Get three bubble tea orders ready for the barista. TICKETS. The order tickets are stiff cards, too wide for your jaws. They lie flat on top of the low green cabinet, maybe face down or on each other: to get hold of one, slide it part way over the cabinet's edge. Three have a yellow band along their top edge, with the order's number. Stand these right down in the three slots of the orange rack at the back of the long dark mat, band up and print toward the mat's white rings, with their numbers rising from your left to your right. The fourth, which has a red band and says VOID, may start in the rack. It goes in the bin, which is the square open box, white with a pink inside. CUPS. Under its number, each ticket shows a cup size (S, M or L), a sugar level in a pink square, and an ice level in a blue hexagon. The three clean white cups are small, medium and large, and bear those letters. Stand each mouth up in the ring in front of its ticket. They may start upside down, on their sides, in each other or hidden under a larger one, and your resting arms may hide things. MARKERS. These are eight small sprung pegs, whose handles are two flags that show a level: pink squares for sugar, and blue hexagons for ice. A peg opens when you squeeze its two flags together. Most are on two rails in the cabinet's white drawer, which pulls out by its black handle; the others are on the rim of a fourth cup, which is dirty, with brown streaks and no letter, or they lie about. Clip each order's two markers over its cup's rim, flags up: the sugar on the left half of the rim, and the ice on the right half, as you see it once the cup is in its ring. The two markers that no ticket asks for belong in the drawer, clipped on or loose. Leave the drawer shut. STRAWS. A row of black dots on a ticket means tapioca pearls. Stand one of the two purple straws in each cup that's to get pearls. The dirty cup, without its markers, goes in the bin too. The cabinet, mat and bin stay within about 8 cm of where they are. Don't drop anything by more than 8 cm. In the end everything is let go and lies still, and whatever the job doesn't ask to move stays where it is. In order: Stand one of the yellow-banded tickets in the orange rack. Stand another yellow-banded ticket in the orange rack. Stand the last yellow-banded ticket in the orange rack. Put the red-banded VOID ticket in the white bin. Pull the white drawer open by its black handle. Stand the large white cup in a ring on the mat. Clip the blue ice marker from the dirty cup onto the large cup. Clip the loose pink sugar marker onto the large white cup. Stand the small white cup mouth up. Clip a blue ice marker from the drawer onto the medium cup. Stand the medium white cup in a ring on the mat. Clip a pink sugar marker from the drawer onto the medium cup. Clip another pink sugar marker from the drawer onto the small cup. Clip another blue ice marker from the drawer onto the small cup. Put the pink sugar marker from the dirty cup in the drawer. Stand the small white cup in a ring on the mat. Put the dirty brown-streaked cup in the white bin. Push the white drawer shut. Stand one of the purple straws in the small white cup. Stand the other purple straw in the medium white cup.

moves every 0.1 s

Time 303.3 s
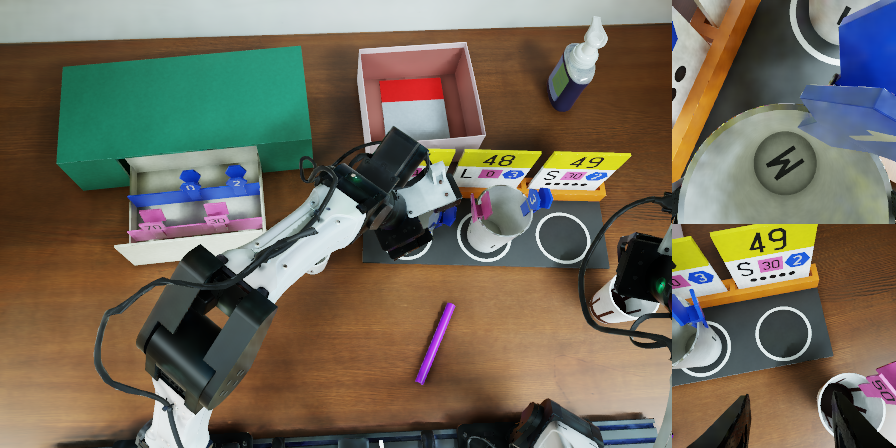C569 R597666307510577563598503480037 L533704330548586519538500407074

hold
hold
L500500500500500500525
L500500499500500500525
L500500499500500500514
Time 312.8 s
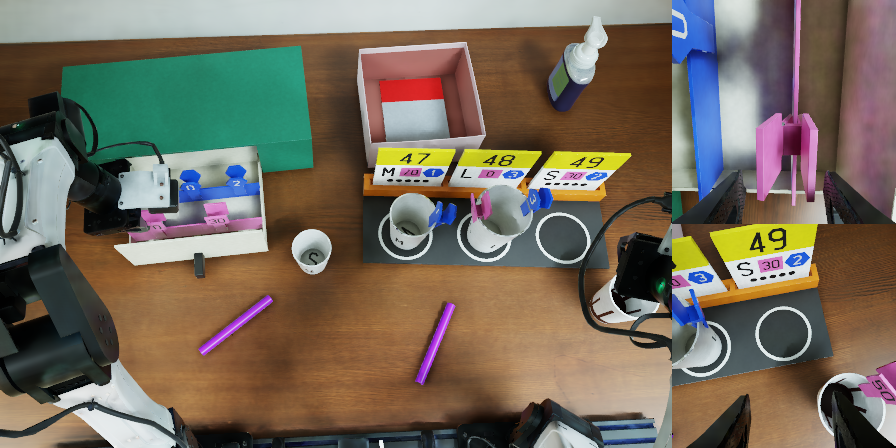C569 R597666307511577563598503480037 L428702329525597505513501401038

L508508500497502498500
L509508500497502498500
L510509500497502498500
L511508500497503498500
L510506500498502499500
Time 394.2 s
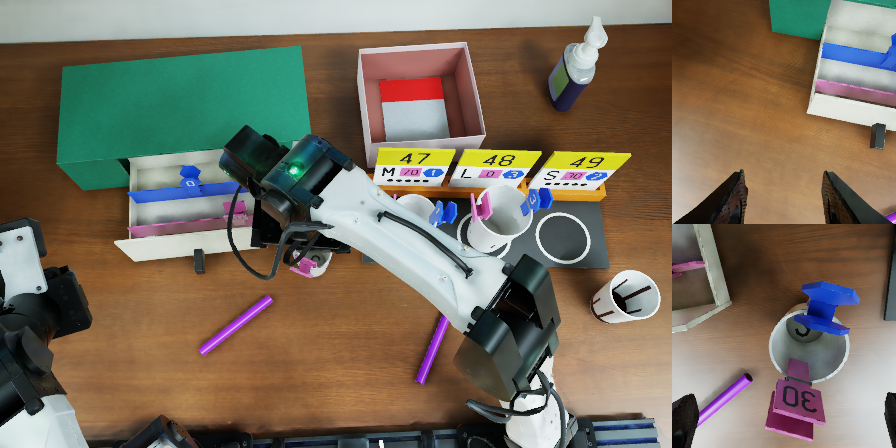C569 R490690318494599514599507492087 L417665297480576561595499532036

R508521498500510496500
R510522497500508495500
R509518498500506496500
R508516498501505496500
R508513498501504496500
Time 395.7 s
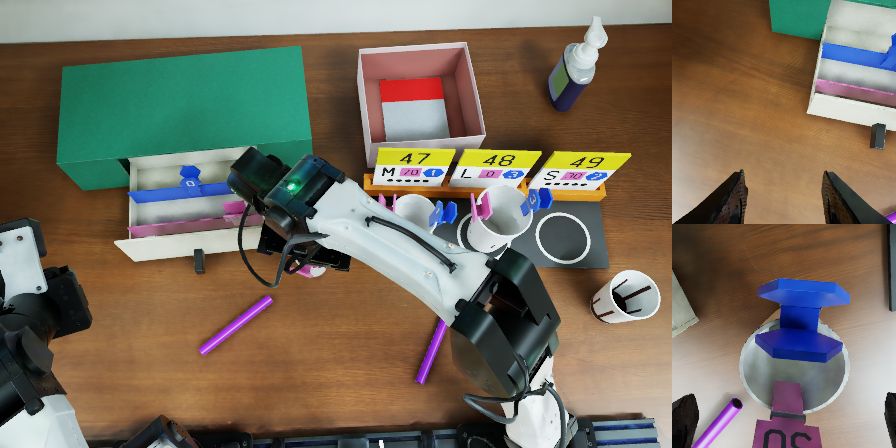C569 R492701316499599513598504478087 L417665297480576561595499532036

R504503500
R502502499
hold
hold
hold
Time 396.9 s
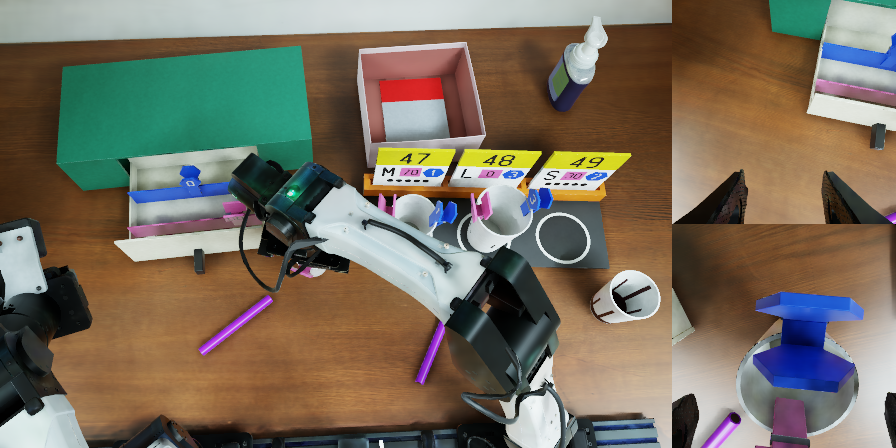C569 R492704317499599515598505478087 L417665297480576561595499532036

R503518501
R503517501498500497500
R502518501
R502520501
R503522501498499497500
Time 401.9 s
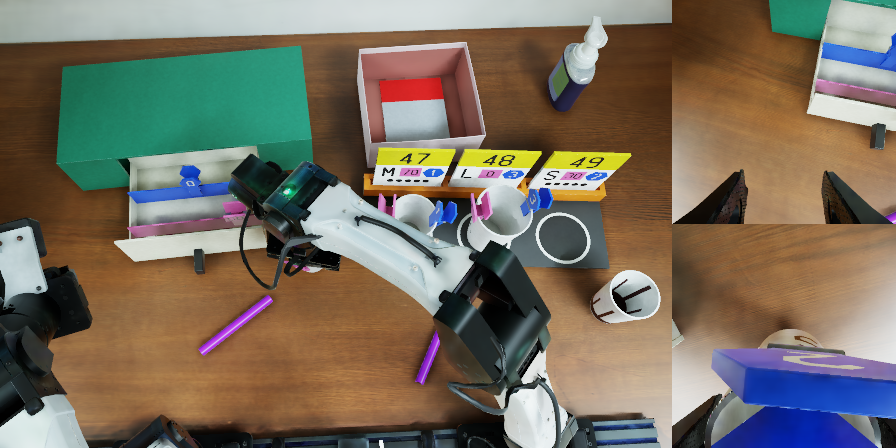C569 R492707318501599514598502479062 L417665297480576561595499532036

R499497500
R500498500
hold
hold
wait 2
R511491494501504501500
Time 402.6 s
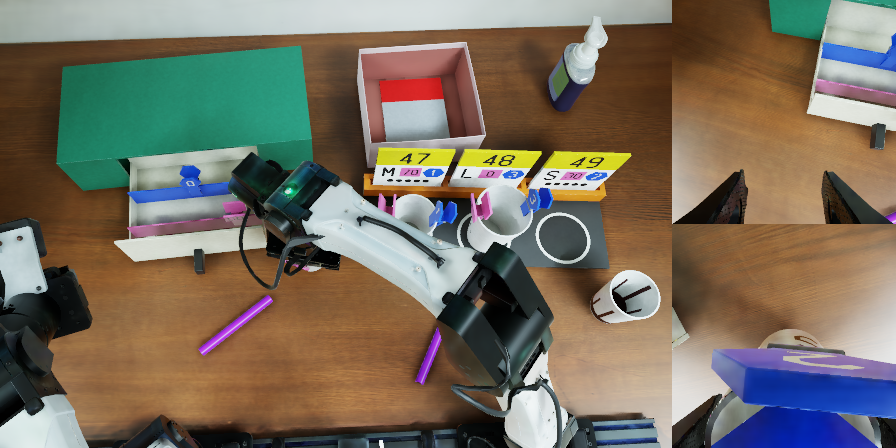C569 R492706318500599514598503479062 L417665297480576561595499532036

R523480489502509503500
R539471481498514505500
R549469478493517507500
R549479479490517506500
R545490479488514504500
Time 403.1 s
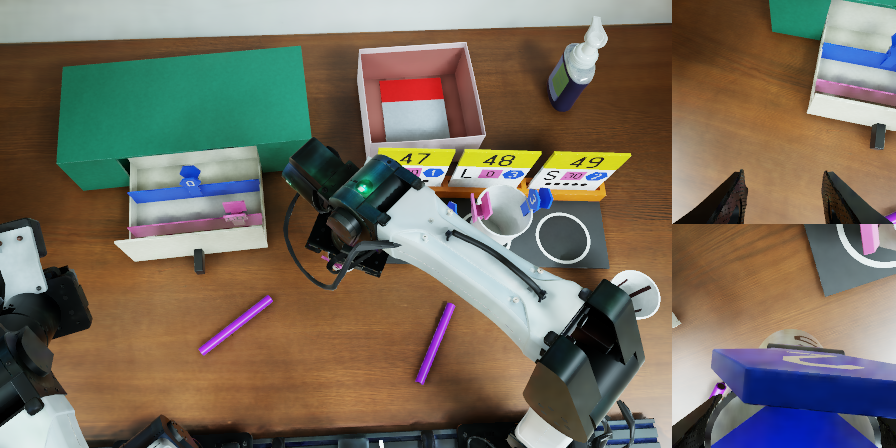C569 R507690313492599514592513462062 L417665297480576562595499532036

R540498479487512503500
R540503480487511502500
R542503482488511502500
R542503483488510502500
R529506487491506501500
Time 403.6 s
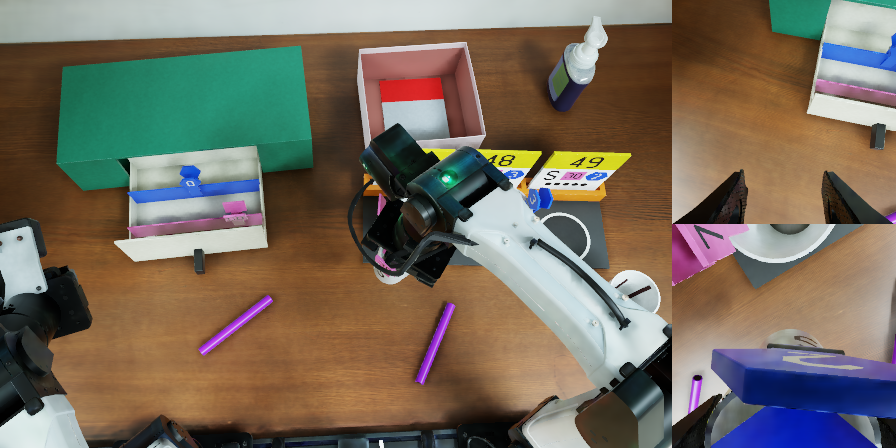C569 R524685308488599505583513446062 L417665297480576562595499532036

R528508488492505500500
R533510487491505498500
R543509487490507498500
R531509491493505498500
R530509492494504498500
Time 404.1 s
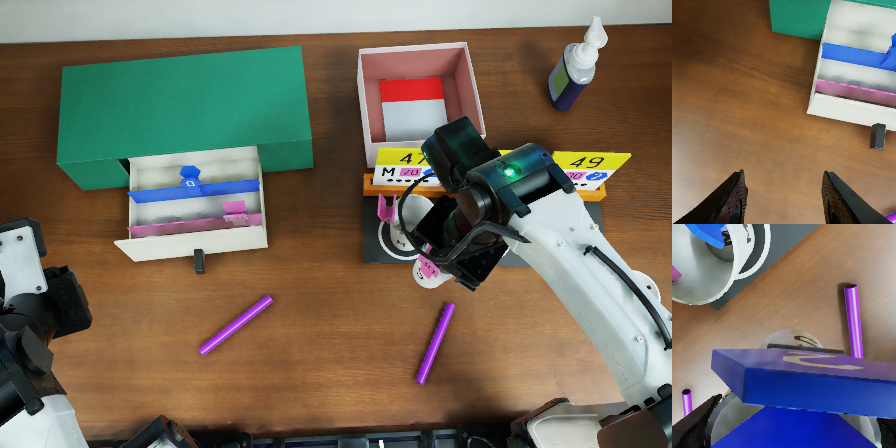C569 R537683306488599502576511436062 L417665297480576562595499532036

R534510491493505498500
R544510490492507497500
R531510492494504498500
R530510493494504498500
R535511493494505497500
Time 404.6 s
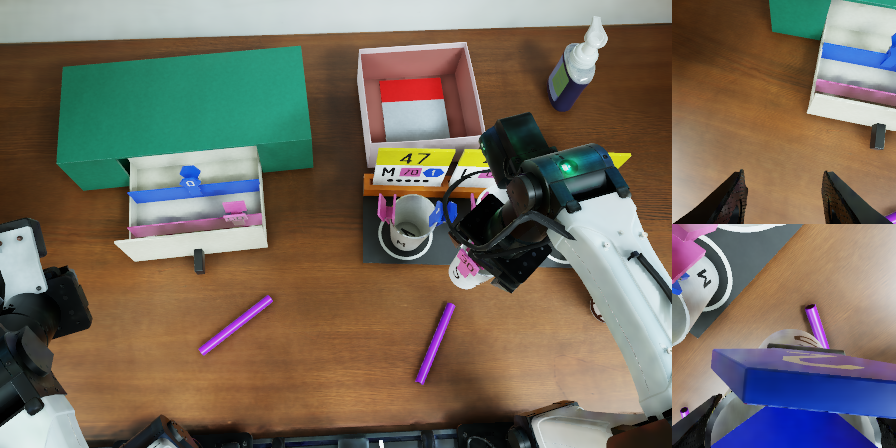C569 R551682306488599501567508427062 L417665297480576562595499532036

R543510493494508497500
R531510493495504497500
R532511495495504497500
R536512496494505496500
R545512497494508496500
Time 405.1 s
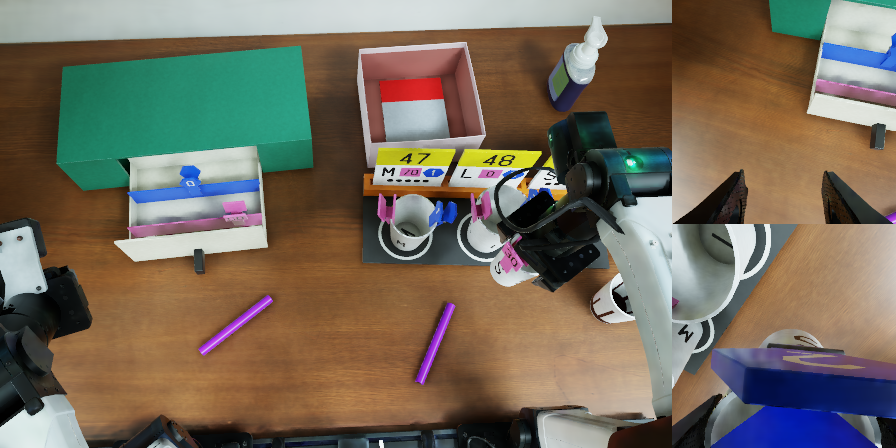C569 R565681307490599502556508418062 L417665297480576562595499532036

R532512497494504496500
R531512501495504496500
R534513505496505497500
R543514509496508496500
R531513507495505497500
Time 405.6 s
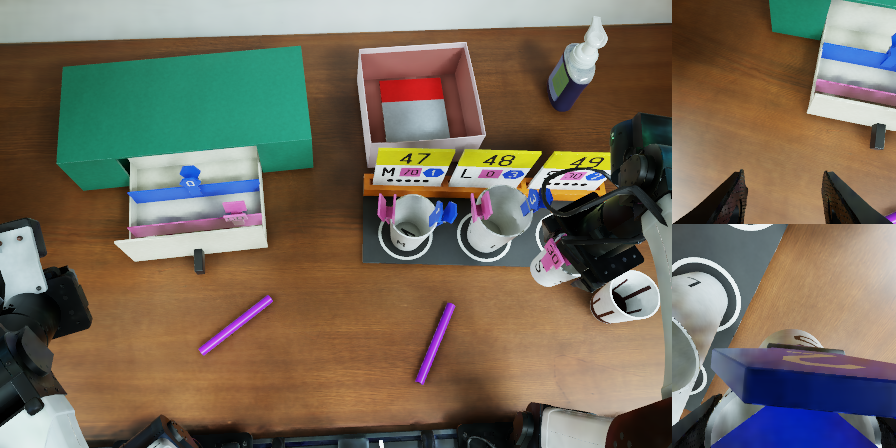C569 R579682307493600502545505411062 L417665297480576562595499532036

R530515514498505496500
R532517520500506496500
R538519523500509495500
R534525525499510495500
R529529528500511494500
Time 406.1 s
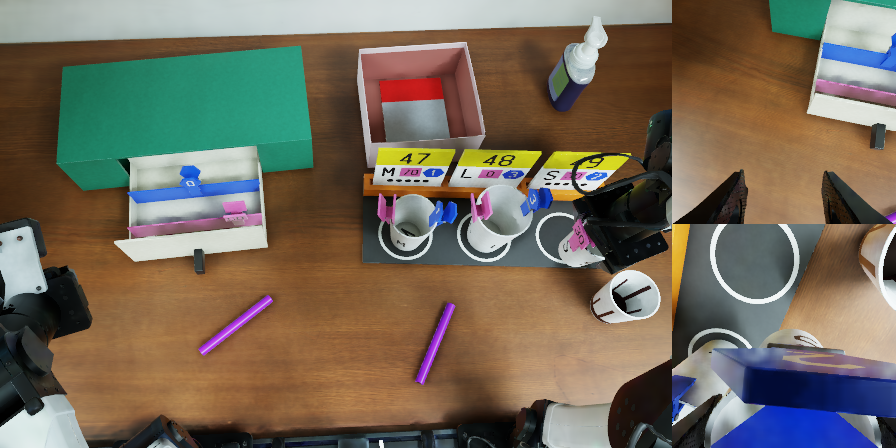C569 R591686316499600509535509407062 L417665297480576562595499532036

R525531527500512495500
R519536525499513495500
R514541522497514495500
R509542516495513495500
R503544507492511496500
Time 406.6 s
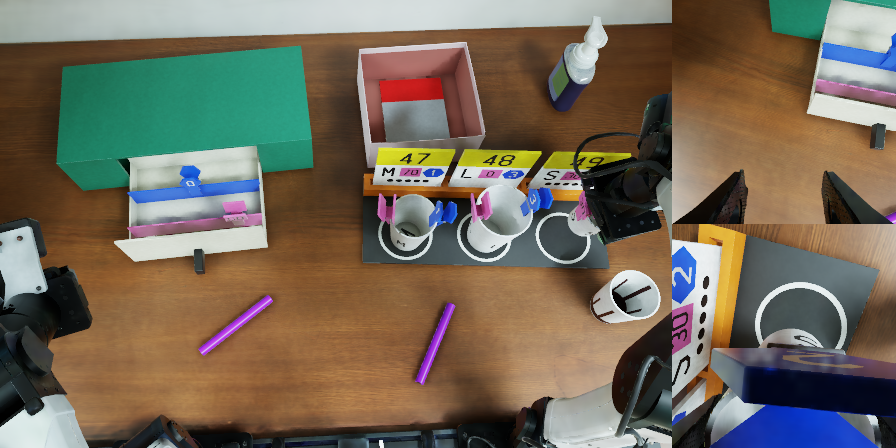C569 R598694329508598517521515403062 L417665297480576562595499532036

R499543502491508497500
R498542499491507498500
R498537496491505499500
R498535492490504499500
R498534491490502500500
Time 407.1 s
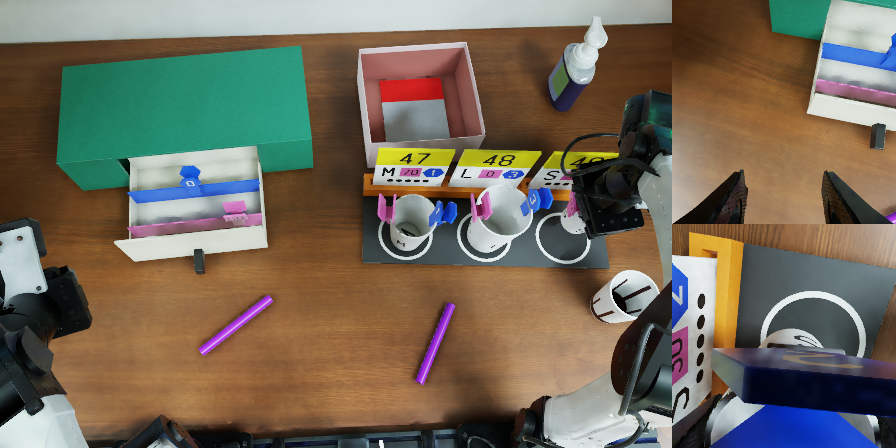C569 R598700332511598515514514402062 L417665297480576562595499532036

R498534491489501500500
R498534490489501500500
R497533490489501500500
R497532490490500500500
R497531489490500500500
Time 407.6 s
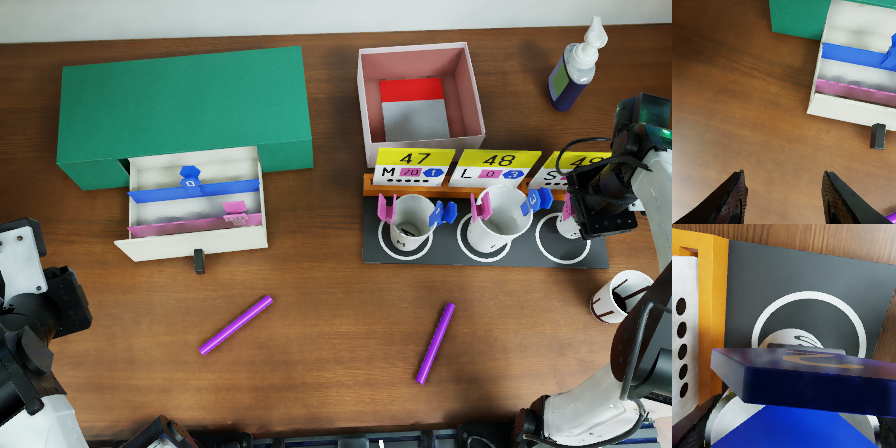C569 R598704332511599511512510401062 L417665297480576562595499532036

R498528489490500500500
R498526489491500500500
R498525490491499500500
R498524490492499500500
R498523490492499500500
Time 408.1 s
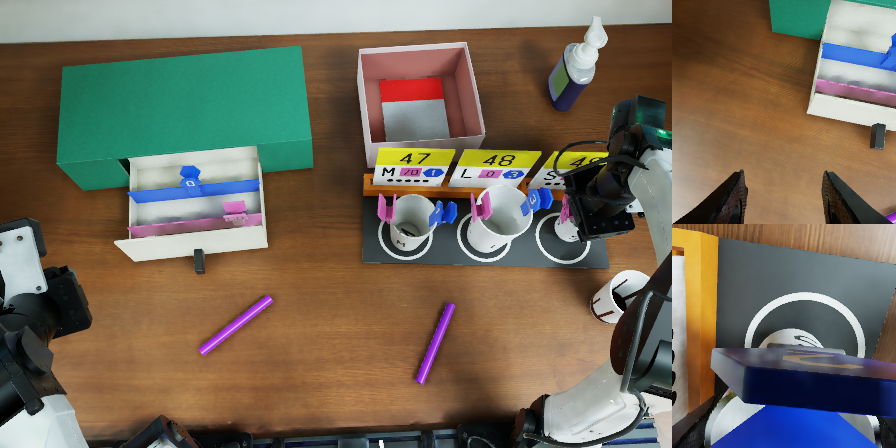C569 R598707331510599508512507401062 L417665297480576562595499532036

R498519491493499500500
R499511495496500500500
R500505497
R500502499
hold
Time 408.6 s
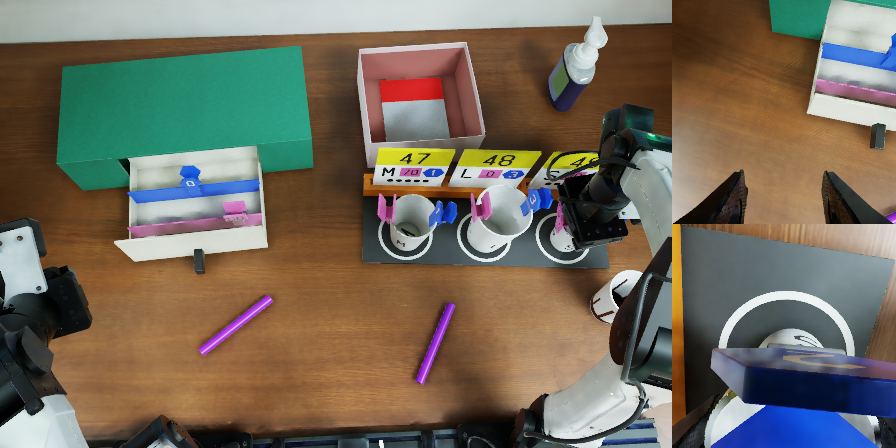C569 R598711329510599503513502401062 L417665297480576562595499532036

hold
R500500500500500500526
R500500500500500500526
R500500500500500500515
hold
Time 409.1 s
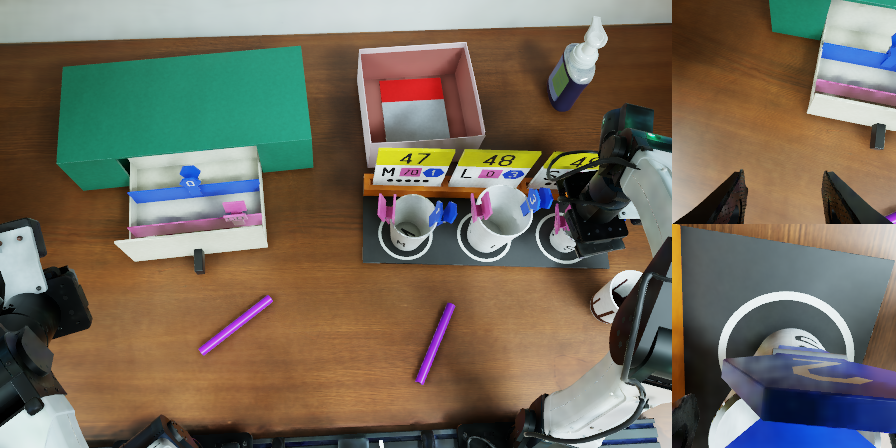C569 R598711329511599503513502401087 L417665297480576562595499532036

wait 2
R499494500502500499500
R499489500504500499500
R499480500506499498500
R499471501509499498500
R499458502510499497500
R499451501509500498500
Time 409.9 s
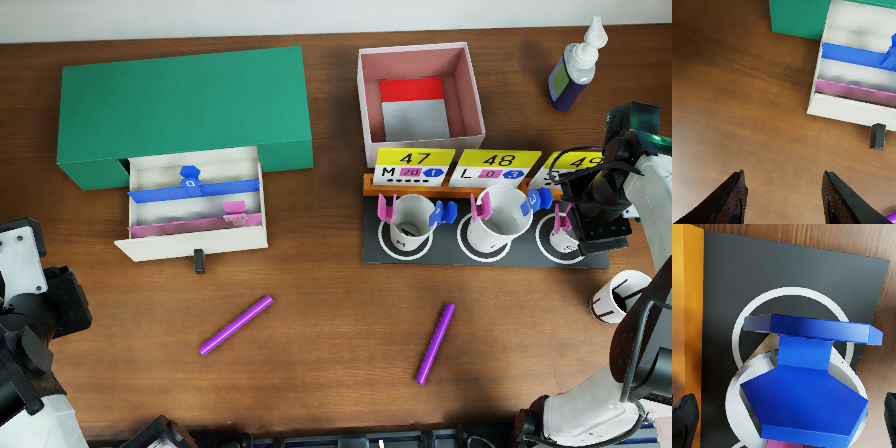C569 R597705328512599508513506401087 L417665297480576562595499532036

R500462502507500498500
R502470508508500498500
R502478508507500498500
R502480507506500499500
R502480507506500499500
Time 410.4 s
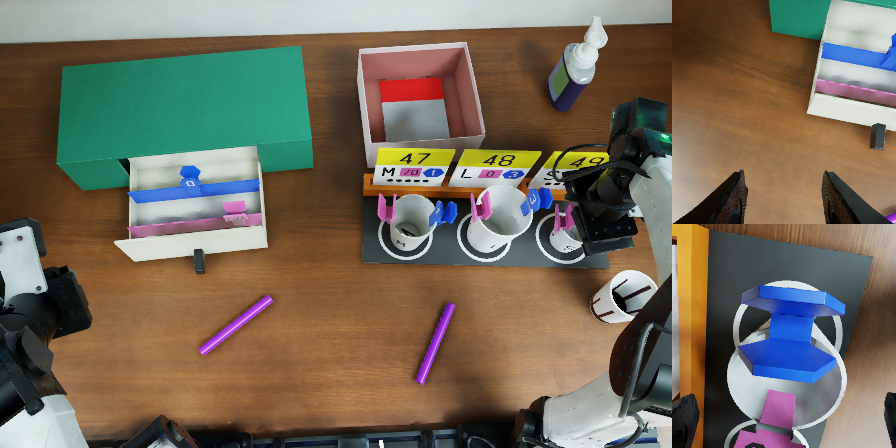C569 R597702328512599509513507401087 L417665297480576562595499532036

R502480507506500499500
R502483506506500499500
R501489504504500499500
R500496501
hold
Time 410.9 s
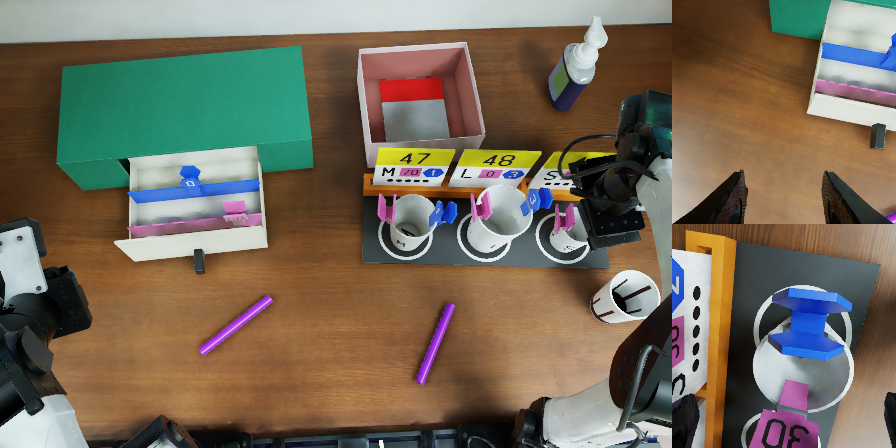C569 R597697330514598515514513402087 L417665297480576562595499532036

hold
hold
R503490489499498496511
R506479479499497493511
R511475468500496488506
R514479463500494485500
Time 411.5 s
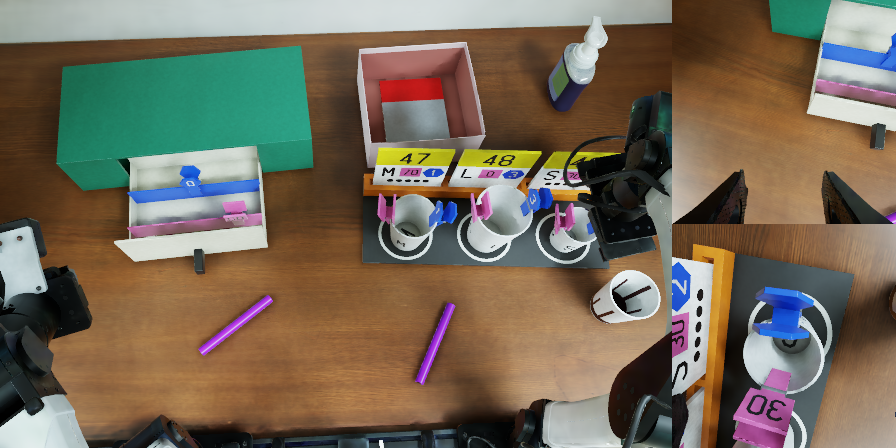C569 R598688325520596518516515402097 L417665297480576562595499532036

R513492459497494485500
R513506455494493484500
R514513454493493484500
R514514458493494485500
R514517465494495487500
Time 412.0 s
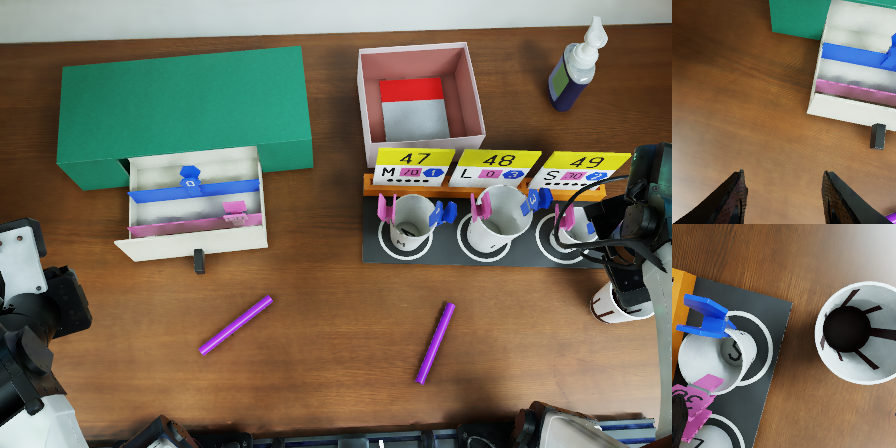C569 R602686309536591521525512404097 L417665297480576562595499532036

R513521472494496489500
R510523475494497491500
R508522479494497493500
R507519481494498494500
R507518483494498495500
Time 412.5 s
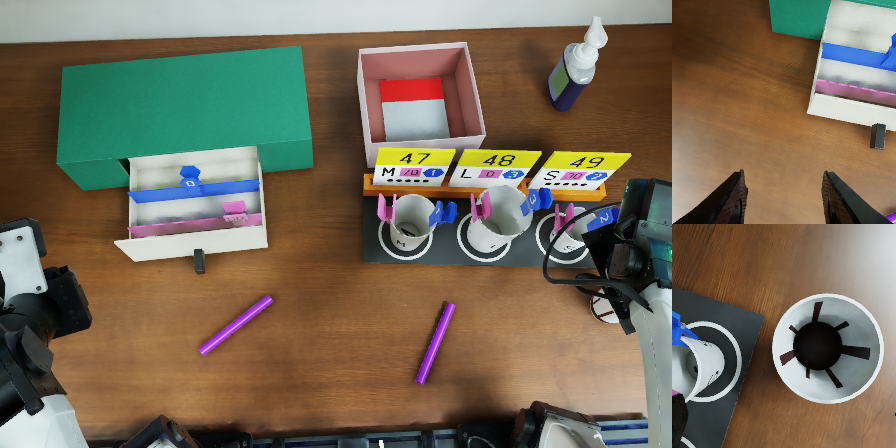C569 R604690303544587522530509405097 L417665297480576562595499532036

R506517484494499496500
R506517485495499496500
R505517486495499496500
R505517485495499497500
R504515487495499498500
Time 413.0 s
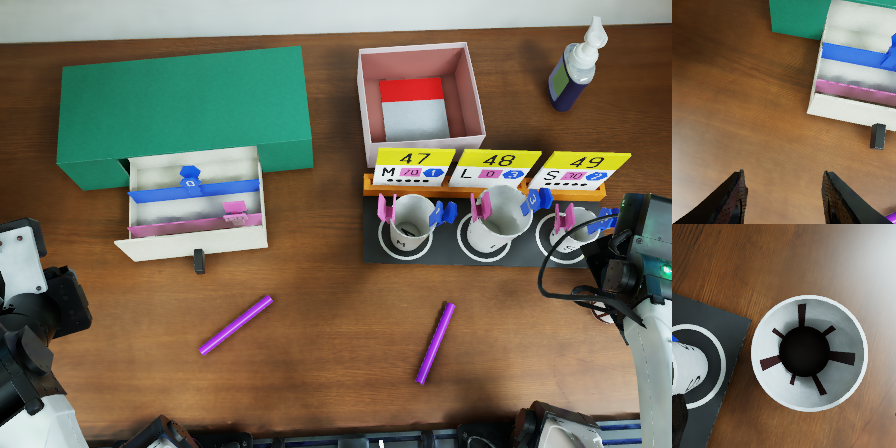C569 R606693300547586522531507405097 L417665297480576562595499532036

R503513490495500498500
R503512492495500499500
R503512492495500499500
R502512493495500499500
R502513493495500499500
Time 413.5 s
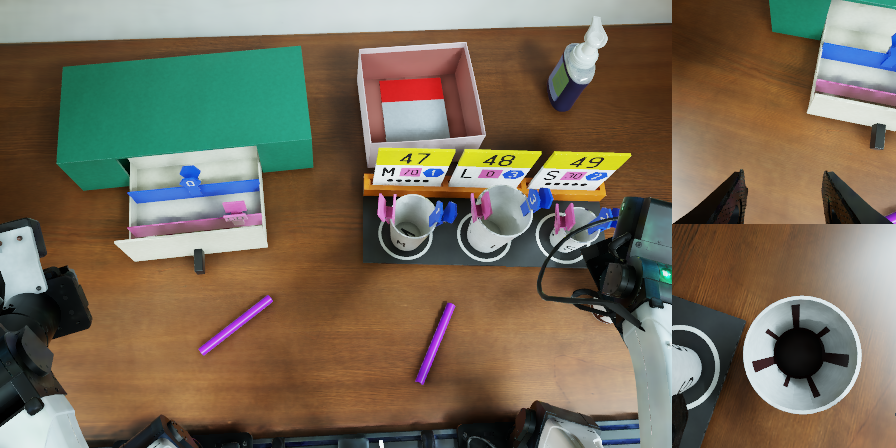C569 R606694299548585521531506405097 L417665297480576562595499532036

R502511494496500500500
R501508496497500500500
R501504498
R500503499
hold
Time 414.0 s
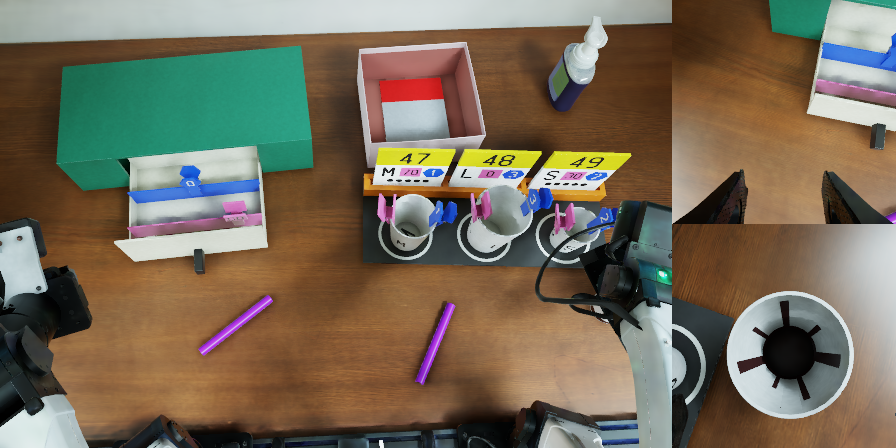C569 R606696298548586519532503405097 L417665297480576562595499532036

hold
hold
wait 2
R504506501
R509512503
R510518503
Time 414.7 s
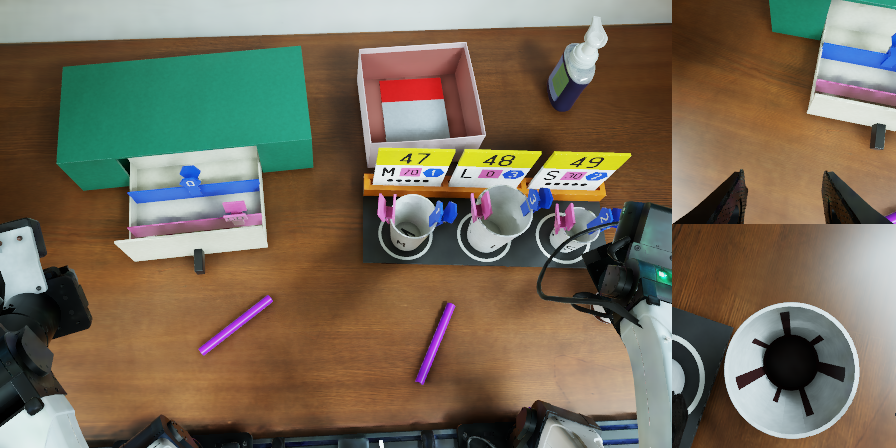C569 R609698299549585519530504405097 L417665297480576562595499532036

R508519502
R506517502
R502511501
R500509502499498502500
R500509503
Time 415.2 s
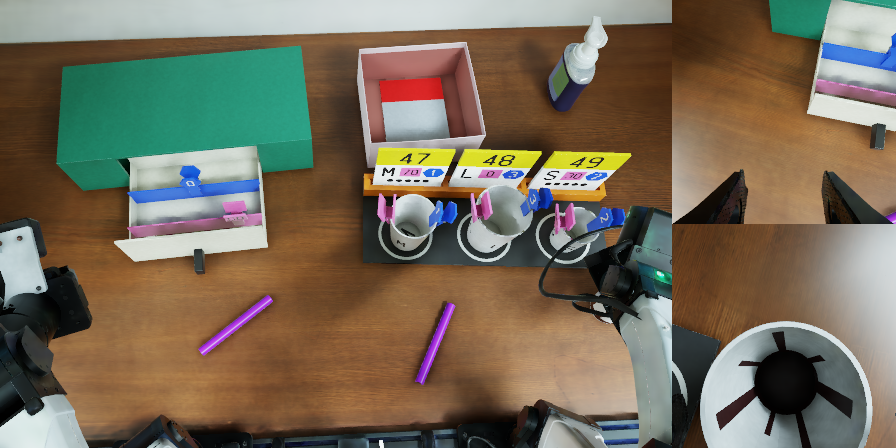C569 R612703299550585518530502405097 L417665297480576562595499532036

R501510503
R501510501
R501509502
R501509502
R499507502500499503500
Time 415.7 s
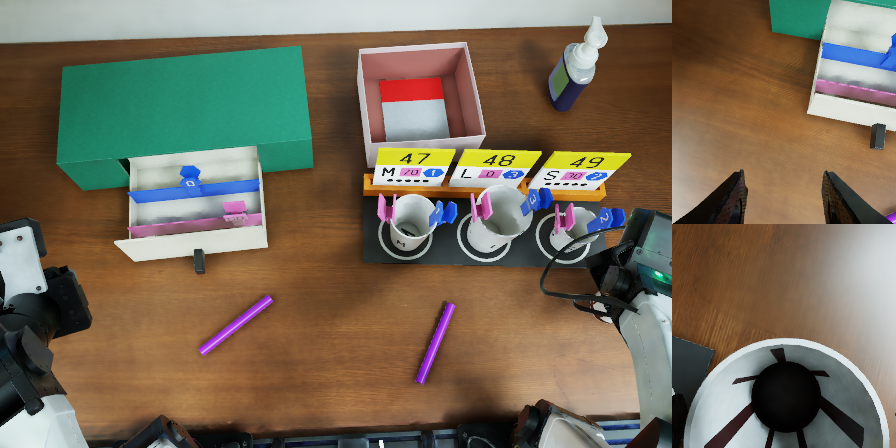C569 R614707300550585517530501405097 L417665297480576562595499532036

R498504502500499503500
R497502502
R497501502
R497501502
R497501502
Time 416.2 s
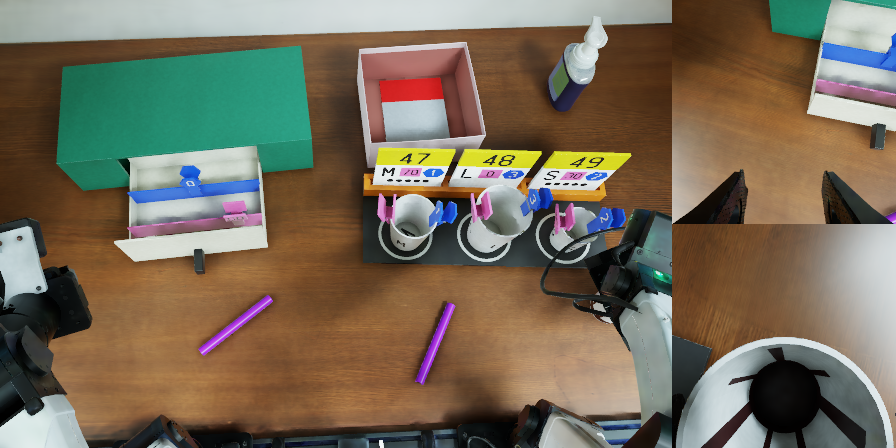C569 R614707300549586517530501405097 L417665297480576562595499532036

R498500502
R498500502
hold
hold
R500499501501500500495
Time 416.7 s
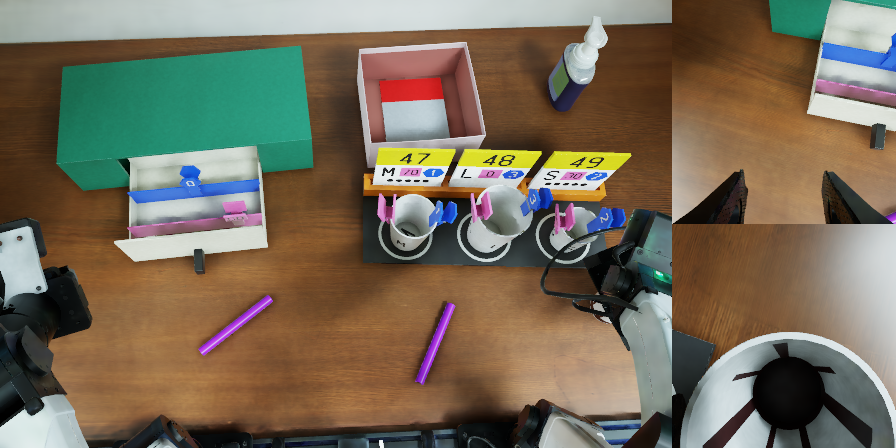C569 R613708300548586518531502405097 L417665297480576562595499532036

R500499501501500499495
R500499500500500499490
R500499500500500499490
R500499500500500499490
R500499500500500500490
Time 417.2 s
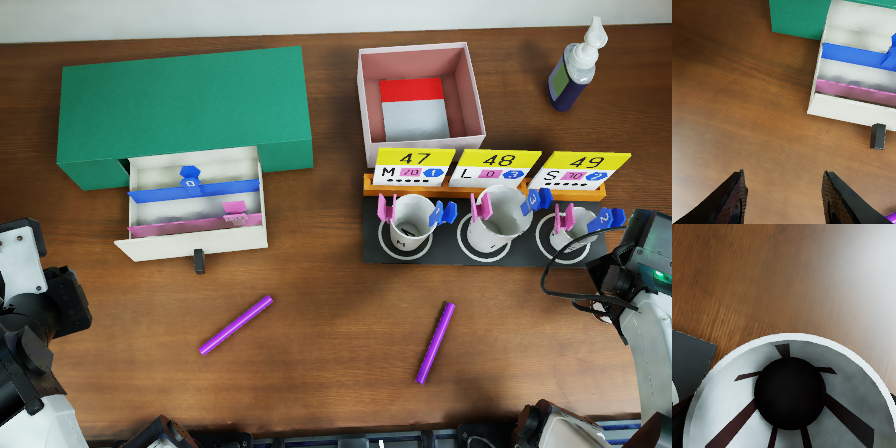C569 R613708300548586518531503405080 L417665297480576562595499532036

R500499499500500500490
R500499500500500500490
R500499500500500500490
R500499500500500500495
R500499500500500500495
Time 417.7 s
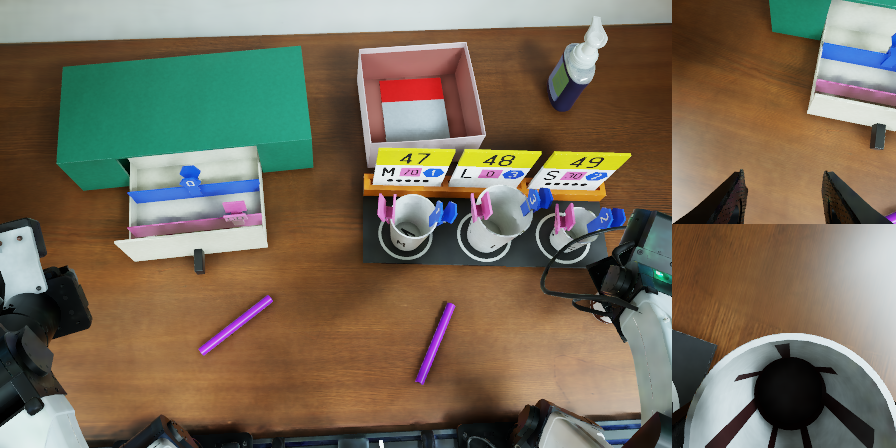C569 R613708300548586518531503405074 L417665297480576562595499532036

R500494500500500500495
R500489500500500500505
R501481501
R503474505
R504476510505500498500
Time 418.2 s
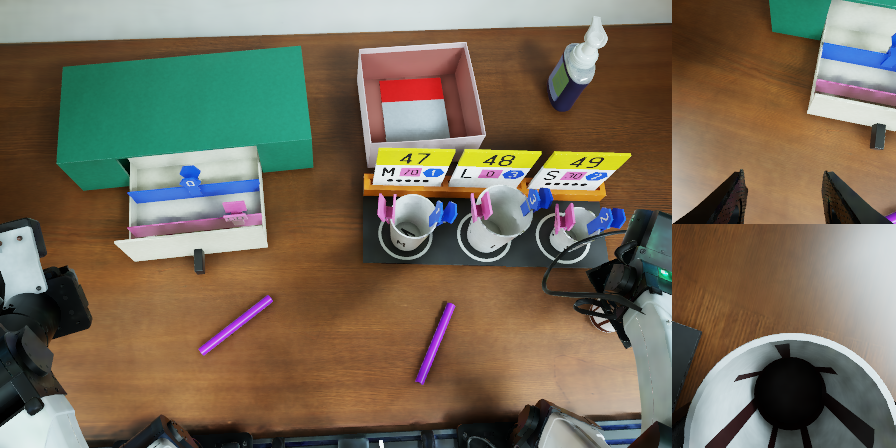C569 R612706298546588514531499405074 L417665297480576562595499532036

R505480512506500497500
R504486509505500498500
R504488508504500498500
R504488508504500498500
R504488509504500498500
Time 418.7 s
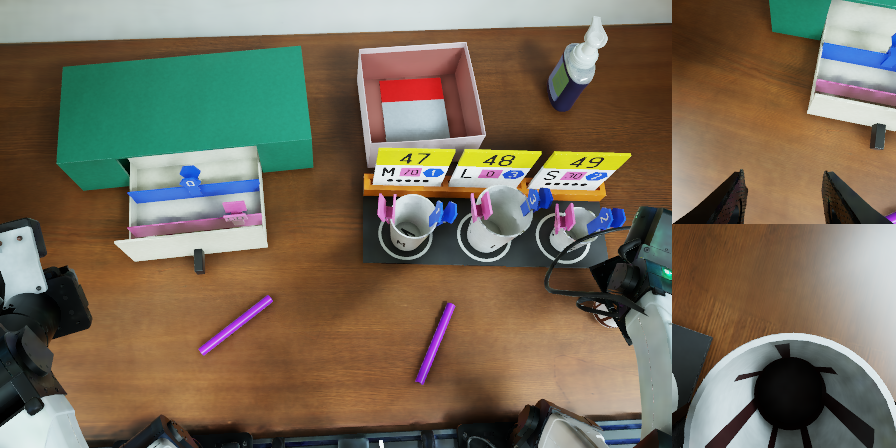C569 R613704299547587516531501405074 L417665297480576562595499532036

R504489507503500498500
R503493505
R501497502
hold
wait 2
R491487504502496501500
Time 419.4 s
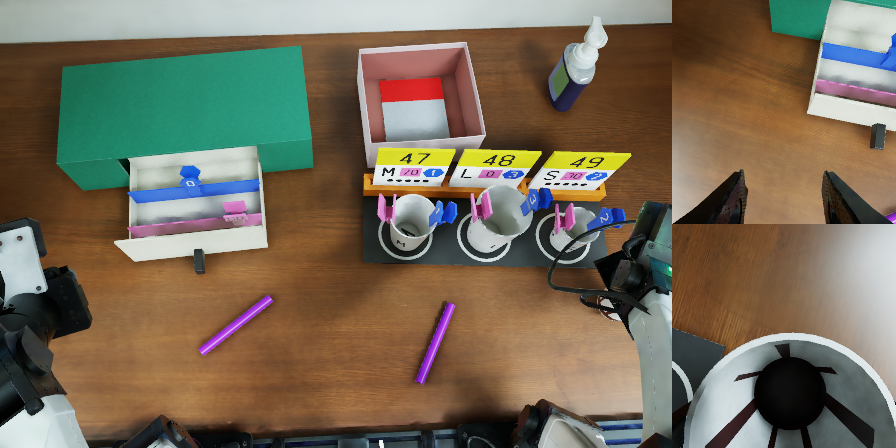C569 R613701300548586518531502405074 L417665297480576562595499532036

R482474509503492501500
R472457518507488501500
R468449525509485502500
R467448529509485503500
R468449532508485503500
